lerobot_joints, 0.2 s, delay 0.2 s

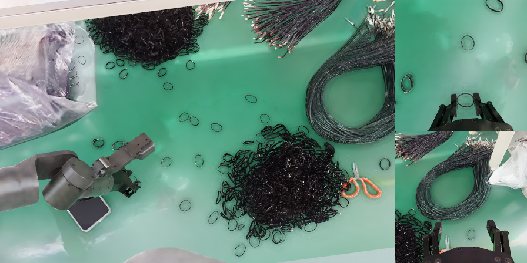R joints -5 18 22 -115 -10 56 47, 471 -332 213, 78 20 -59, 26 -97 2, 72. L joints -20 82 69 -127 -77 33 24, 259 248 41, 32 -19 -93, -52 -85 -1, 27. Camera 123 37 896, 33 10 -94, 30 -95 0
{"right_j1.pos": -4.9, "right_j2.pos": 18.0, "right_j3.pos": 21.7, "right_j4.pos": -115.3, "right_j5.pos": -9.6, "right_j6.pos": 55.8, "right_j7.pos": 47.5, "right_grip.pos": 100, "left_j1.pos": -20.0, "left_j2.pos": 81.8, "left_j3.pos": 68.8, "left_j4.pos": -126.8, "left_j5.pos": -77.1, "left_j6.pos": 32.7, "left_j7.pos": 24.3, "left_grip.pos": 37}

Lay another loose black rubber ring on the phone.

{"right_j1.pos": -4.9, "right_j2.pos": 18.0, "right_j3.pos": 21.7, "right_j4.pos": -115.3, "right_j5.pos": -9.6, "right_j6.pos": 55.8, "right_j7.pos": 47.5, "right_grip.pos": 100, "left_j1.pos": -14.6, "left_j2.pos": 93.5, "left_j3.pos": 73.6, "left_j4.pos": -131.1, "left_j5.pos": -71.5, "left_j6.pos": 21.3, "left_j7.pos": 20.1, "left_grip.pos": 20}
